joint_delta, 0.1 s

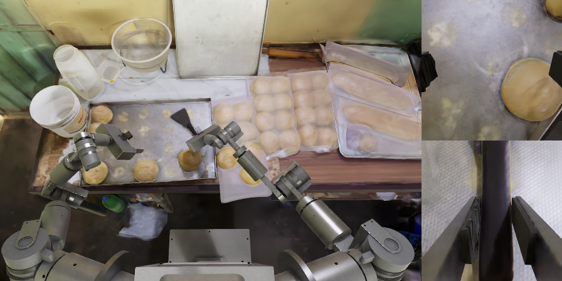R joints 151 -97 -123 -39 15 66 8, 614 57 26, 48 33 -81, 57 -82 0, 25. L joints 39 57 -52 -110 -53 105 -15, 513 328 165, 29 -36 -89, -77 -64 1, 89. Camera 48 -18 1317, 38 0 -92, 0 -100 0

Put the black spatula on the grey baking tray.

R500500500500500500500475 L500500500500500500500499
